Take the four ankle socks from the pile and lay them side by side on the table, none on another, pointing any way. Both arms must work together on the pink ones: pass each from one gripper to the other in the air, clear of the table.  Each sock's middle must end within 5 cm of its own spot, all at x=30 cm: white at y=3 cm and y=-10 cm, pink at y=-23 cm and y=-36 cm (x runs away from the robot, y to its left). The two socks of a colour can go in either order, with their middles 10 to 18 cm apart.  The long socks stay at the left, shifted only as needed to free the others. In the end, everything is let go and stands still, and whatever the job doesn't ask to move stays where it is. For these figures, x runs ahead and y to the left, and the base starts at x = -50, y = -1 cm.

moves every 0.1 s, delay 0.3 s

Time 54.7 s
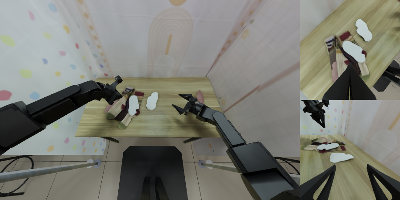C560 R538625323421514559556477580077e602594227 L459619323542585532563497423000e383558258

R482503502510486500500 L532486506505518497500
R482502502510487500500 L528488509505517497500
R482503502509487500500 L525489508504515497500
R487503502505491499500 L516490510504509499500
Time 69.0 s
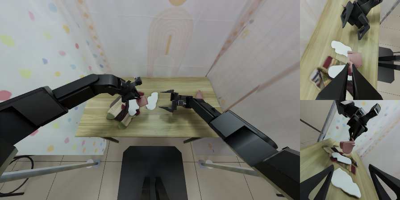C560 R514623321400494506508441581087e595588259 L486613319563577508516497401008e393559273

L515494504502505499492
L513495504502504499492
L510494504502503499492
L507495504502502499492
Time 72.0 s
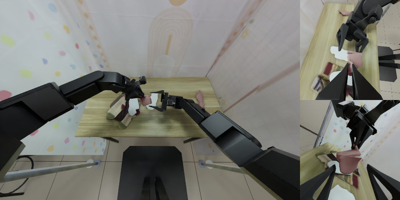C560 R498620320401489506511445583076e586592259 L491612319565576505508499400008e397559277

R494502494498499501495
R496502494498499501495
R498502495499500501490
R498502495499500501490
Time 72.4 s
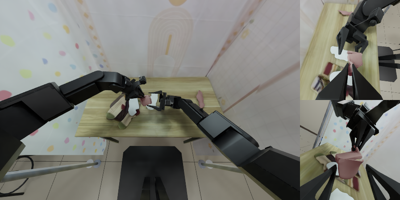C560 R496620320401489506512446583071e585593260 L491612319565576505508499400008e397559277

R498502495499500501490
R498503495499500501490
R499503495499500501490
R499501497499500500490
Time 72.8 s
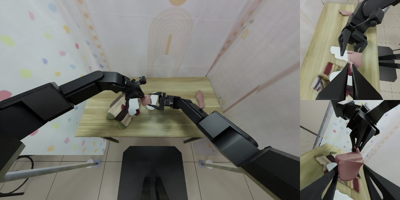C560 R495620320401488506512446583057e584593260 L491612319565576504508499400008e397559277

R500501499499500500490
R501500499500500500490
R501500500500500500490
R501500500500500500490
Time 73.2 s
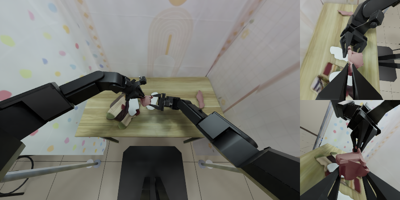C560 R495621319401488506512447584045e584593259 L491612319565576504507499400008e397559277

R501500500500500500490
R501500501500500500495
R501500501500500500495
R501500501500500500495
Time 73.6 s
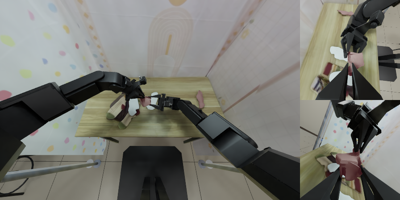C560 R495621319401488506512447584040e584593259 L491612319565576504507499400008e397559277

R501500501500500500505
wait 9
L500500500500500500522
L500500500500500500522
L500500500500500500518
hold
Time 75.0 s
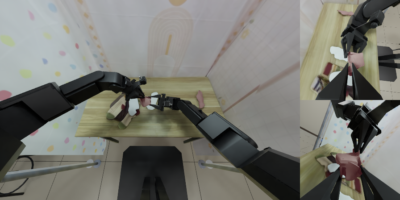C560 R495621319401488506512447584040e584593259 L491612319565576504507499400010e397559277

hold
hold
hold
hold
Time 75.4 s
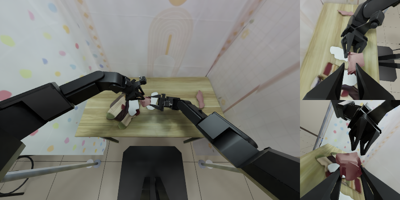C560 R495621318401488506512447584040e584593259 L491612319565576504507499400028e397559277

hold
R503500501499502499500 L497494500
R505500502498503499500 L493487500
R512498502495506499500 L493485504500497500500
R520498503492510498500 L493486507501495501500
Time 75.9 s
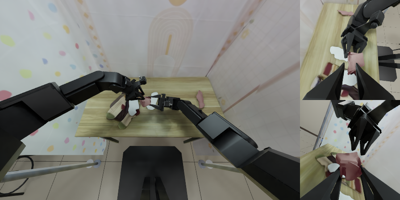C560 R495621319401488507512447584040e584594258 L491612319565576504507499400028e397559277

R528498503491513498500 L498493506500492501509
R529497505490514498500 L502497505499491501509
R527496507491514498500 L505502502498491500511
R526495509491514498500 L508506501498490500507
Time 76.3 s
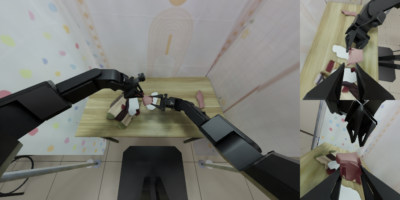C560 R499622321402492518520456588040e587594254 L489609322563577508513499401030e396558277

R525495511490514498500 L510511498497490500510
R526496512490514498500 L515512496497492500506
R525497514491514498500 L516510498498492500509
R524498515491514497500 L515509500498491500506
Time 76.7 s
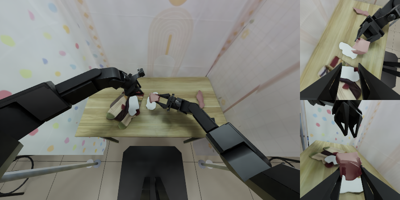C560 R509623325408501538536470588040e591596245 L488609327558579518531499405043e396559276

R521498516490514497500 L514510499497491500509
R518497517490514498500 L516511498497492500507
R515496518491514499500 L515511499498491500510
R515498518491515499500 L514512499498491500507
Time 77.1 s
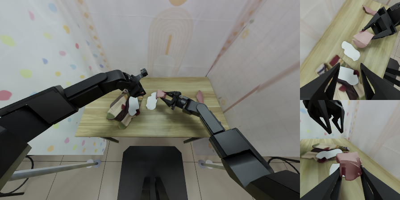C560 R520625331418515555553482583040e591598239 L490613330553581525545498411053e400563276

R517498519490515499500 L513513498497491500509
R517498519490514499500 L512513499497490500506
R517498521491514498500 L512514500497490500509
R517496523491515498500 L512515499496490500506
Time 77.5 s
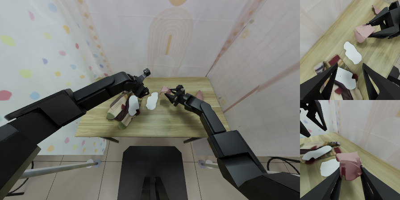C560 R528627339432529567568493573040e587600236 L493616333547582532558498418065e405568277

R517493525491515498500 L511517500496490501505
R516490528492515499500 L510518500497489501500
R518489530492515499500 L509518500497489501500
R518493528491515498500 L510519498496490501500
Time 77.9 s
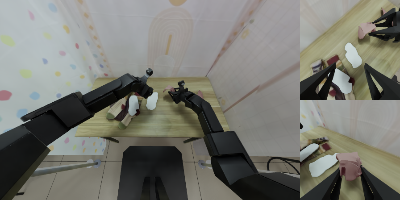C560 R536632345448545573582501557040e581602237 L497618336541583537569498428074e410573277

R518496527491514498500 L510519499496489501500
R518499525490514498500 L510519499496489501500
R520500525489515497500 L510520497496489501500
R519500526490515497500 L509520498496489502500
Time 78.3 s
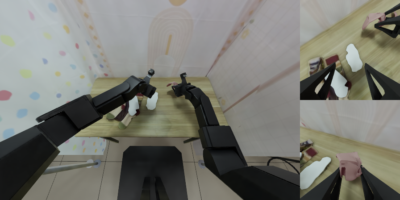C560 R544631354466558574592505538040e575602243 L499622338533584542580498440075e417577277

R517499526490514497500 L510521497495489501500
R517501525489514497500 L510520497496490501500
R517501523490513497500 L509520496496490501500
R513501520491511498500 L507519496496491501500
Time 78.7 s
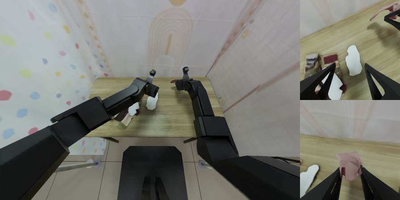C560 R552633362484571569598506517040e570600252 L501626340525586545589499454075e425581278

R511501516493509499500 L507517495496493501500
R505500510496505499500 L505513494497496501500
R505500508496504499500 L504513495497496501500
R505500507496505499500 L504513495497495501500
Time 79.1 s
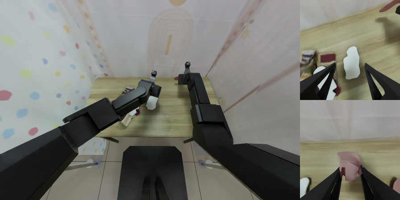C560 R559635370498580560600503499040e567596263 L504630342517587546594499466075e432584278

R505497510497505499500 L506513494497496500500
R504495510498504499500 L506512494497496500500
R504497509497504499500e502490514 L504513494497495501500
R505498508497504499500e503490514 L504512494497497500500
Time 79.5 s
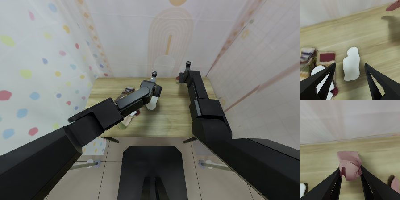C560 R561636372502584555600502492040e567593267 L504632343514588546596500472075e436584278

R504497509497503499500 L505509492
R505496507499502499500 L502509492
R504495505 L502509492
R503496503 L502509492
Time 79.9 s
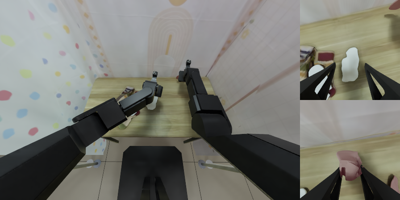C560 R562637374506586551599501487040e566591272 L505633343511588546597500476075e439585279

R504496502 L502509492
R504496502 L502507494
R504496503 L502502497
R503496503
